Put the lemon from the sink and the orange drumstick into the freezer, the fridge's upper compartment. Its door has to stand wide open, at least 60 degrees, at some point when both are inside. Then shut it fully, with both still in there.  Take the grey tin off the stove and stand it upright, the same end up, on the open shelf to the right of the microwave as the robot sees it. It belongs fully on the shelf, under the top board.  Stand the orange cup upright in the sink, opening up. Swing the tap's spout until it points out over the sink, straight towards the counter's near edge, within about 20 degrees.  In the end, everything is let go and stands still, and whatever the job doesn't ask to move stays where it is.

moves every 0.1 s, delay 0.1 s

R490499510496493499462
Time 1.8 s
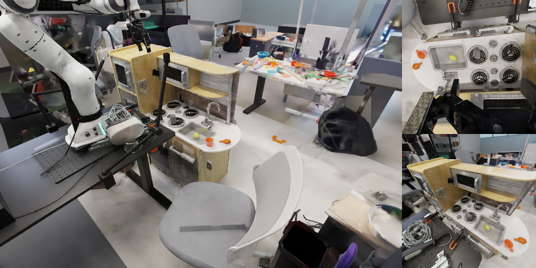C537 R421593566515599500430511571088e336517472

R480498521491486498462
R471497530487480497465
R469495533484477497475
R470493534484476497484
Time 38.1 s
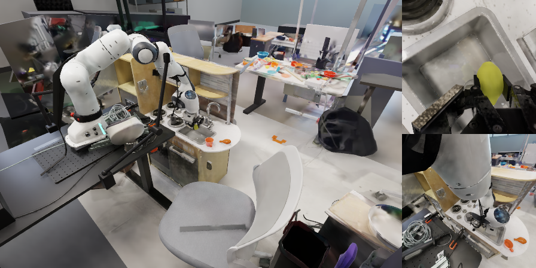C537 R493724566507593537594481530034e427573522

hold
R486486512500495498490
R471472524500490497490
R457458532501486495490
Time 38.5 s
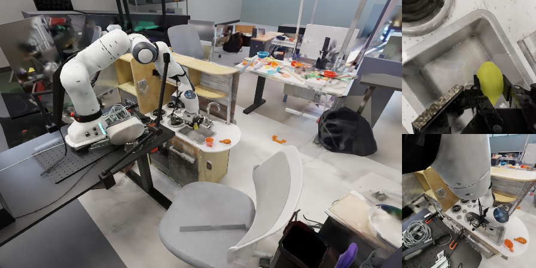C537 R491723568507592537593480532034e426572522

R449448534502484495490
R445444531503482496490
R443443526504481497490
R441446520506481498490
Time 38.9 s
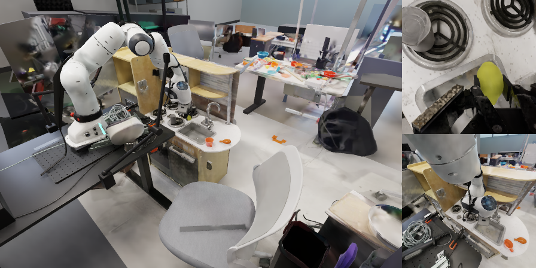C537 R476708582504591542584474547034e421559521

R440448518508481499490
R444457513508482500490
R450464509509484501490
R453470508509486503490
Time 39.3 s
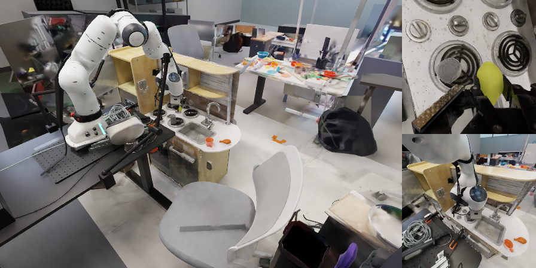C537 R461697588498587549575469558034e417549517

R466479506507490503490
R466480506508490504490
R463480509510490504490
R458478511511489505490
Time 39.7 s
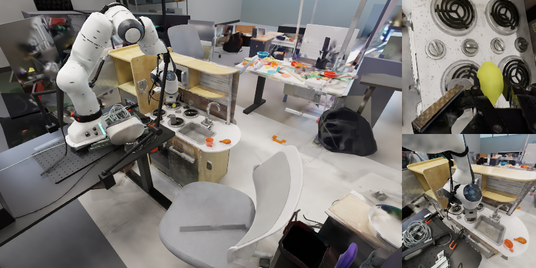C537 R449691590491584554568466565034e415544512

R468481508509492504490
R467481507509492504490
R464480507510492504490
R458478508512492505490
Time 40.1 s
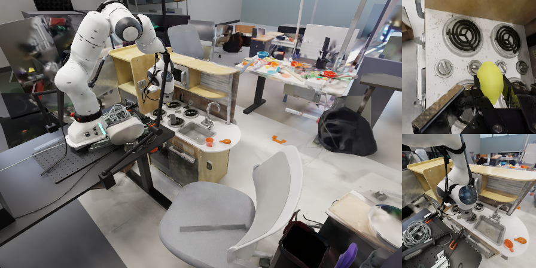C537 R438687593482578559563463568034e414541508

R468482506510494504490
R467481505510495504490
R465480505510495504490
R459478506511494505490
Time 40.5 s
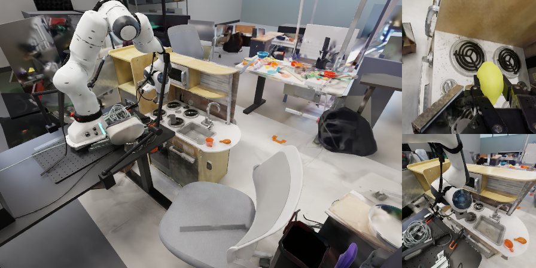C537 R427683594475572565560458569034e413539505

R469482505509496504490
R468481504509496503490
R465480505509497503490
R460478505511497504490
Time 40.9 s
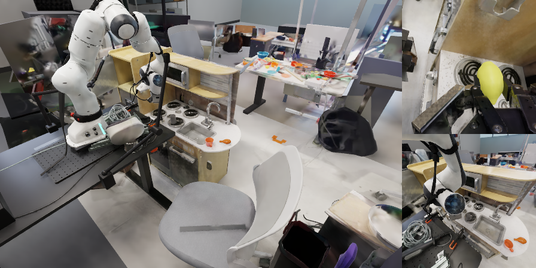C537 R415679595470565569557455568034e412537503

R469482504508498503490
R469482503508498503490
R467481505509499504490
R461479506510499504490
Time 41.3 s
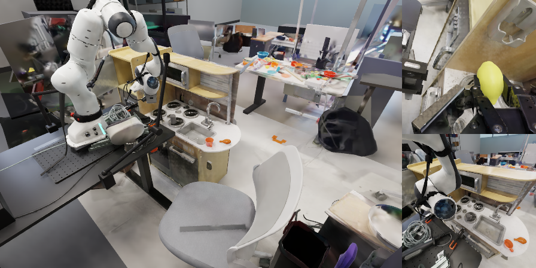C537 R403675596465559573557451566034e410535502

R470483505508499503490
R470484505507500503490
R468483507507500504490
R462482509508501504490
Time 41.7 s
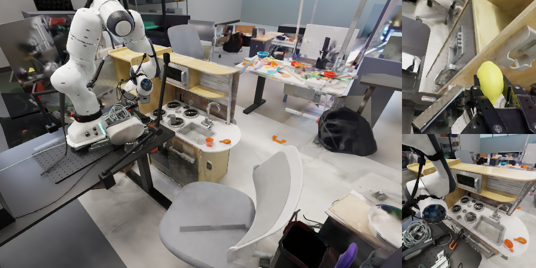C537 R390672597462552576557448564034e408533502

R471485508507501504490
R470486510507501504490
R469486514507502504490
R462486518507502505490
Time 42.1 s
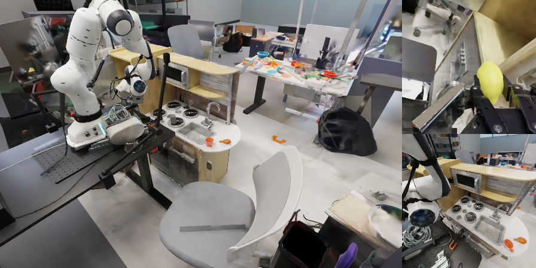C537 R381669598461547579559447561034e407533503

R469489516505501505490
R469490522505501506490
R469489528505503507490
R465489533506504508490
